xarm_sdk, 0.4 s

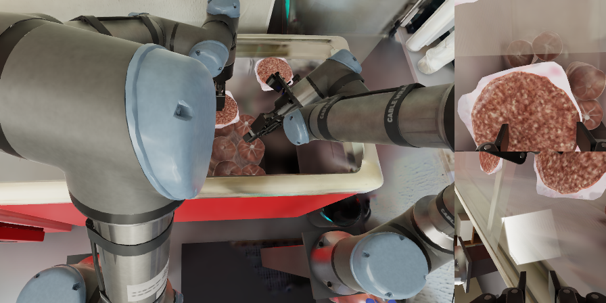R 349 -102 35, -32 72 -61, 25 -56 -79, 26. L 505 -27 -13, -18 1 -98, 98 -5 -18, 70. Camera 56 41 722, 35 -10 -93, -10 -99 7
right.set_servo_cartesian([349.0, -102.2, 34.7, -127.8, -0.2, 24.2])
right.set_gripper_position(253)
left.set_servo_cartesian([504.6, -27.1, -12.9, -169.8, -0.1, 87.0])
left.set_gripper_position(683)

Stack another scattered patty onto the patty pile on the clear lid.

right.set_servo_cartesian([349.2, -102.2, 34.8, -127.8, -0.2, 24.3])
right.set_gripper_position(252)
left.set_servo_cartesian([491.5, -26.8, -12.8, -169.7, 0.0, 87.0])
left.set_gripper_position(681)
